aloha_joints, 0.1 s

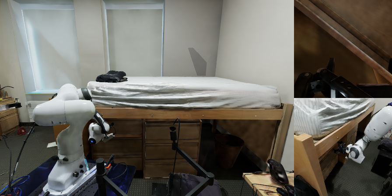R joints 36 77 -19 -86 -147 115 149, 771 169 724, 100 -1 -2, 0 81 -58, 87. Camera -552 -502 1357, 96 19 -22, 20 -98 0
[0.627, 1.337, -0.333, -1.501, -2.565, 2.004, 2.596, 1.00]

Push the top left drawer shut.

done
